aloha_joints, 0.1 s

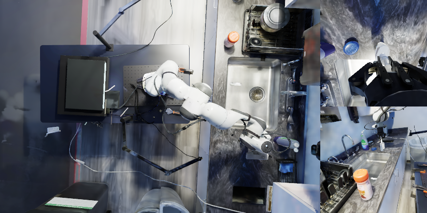R joints -42 33 7 -85 -6 117 -120, 567 -416 275, -2 0 -100, -100 6 2, 27. Camera 47 -187 2157, -4 1 -100, 100 -3 -4
[-0.730, 0.578, 0.126, -1.486, -0.100, 2.044, -2.094, 0.31]

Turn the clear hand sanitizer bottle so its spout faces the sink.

[-0.740, 0.580, 0.140, -1.491, -0.097, 2.068, -2.111, 0.00]
